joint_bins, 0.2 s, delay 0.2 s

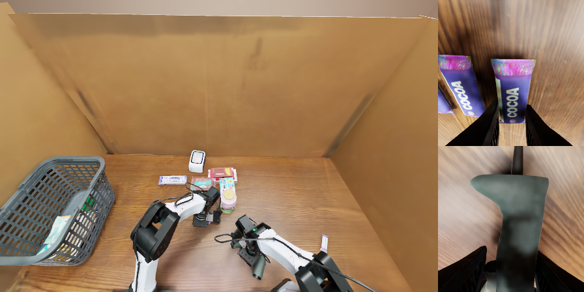R joints 31 80 34 -47 -1 -18, 161 -155 27, 0 0 -100, 73 -68 0, 49. L joints -33 116 73 -48 -12 56, 310 79 20, 11 17 -98, -99 -1 -12, 25. Camera -45 -14 913, 71 0 -71, 1 -100 1

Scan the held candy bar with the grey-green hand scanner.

129 128 128 128 128 129 195 128 128 128 128 128 128 99
